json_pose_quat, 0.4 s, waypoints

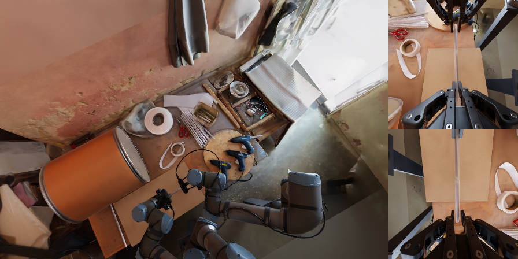R 388 157 139, 0 0 -100, 98 19 0, 20. L 352 344 137, 8 -41 -91, -98 -19 0, 10. Camera 345 183 1400, 27 -10 -96, -34 -94 0
{"right": {"position": [0.388, 0.157, 0.139], "rotation": [0.002, -0.636, -0.772, 0.001], "gripper": 0.020}, "left": {"position": [0.352, 0.344, 0.137], "rotation": [0.136, 0.754, -0.620, 0.168], "gripper": 0.010}}

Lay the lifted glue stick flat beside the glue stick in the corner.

{"right": {"position": [0.402, 0.142, 0.165], "rotation": [0.002, -0.635, -0.772, 0.001], "gripper": 0.019}, "left": {"position": [0.348, 0.352, 0.136], "rotation": [0.133, 0.765, -0.607, 0.170], "gripper": 0.000}}
